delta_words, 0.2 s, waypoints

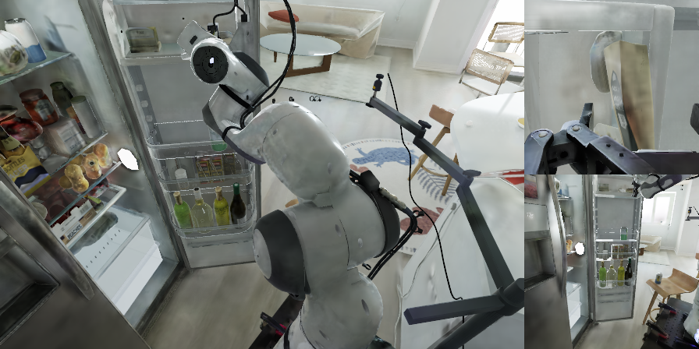R -137 290 880, -10 24 96, 2 97 -24, 88. Camera 1778, 0 67 75, 100 0 0

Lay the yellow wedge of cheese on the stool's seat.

R left 2 down 1 away 7 tipaway 2 ccw 1 close 26
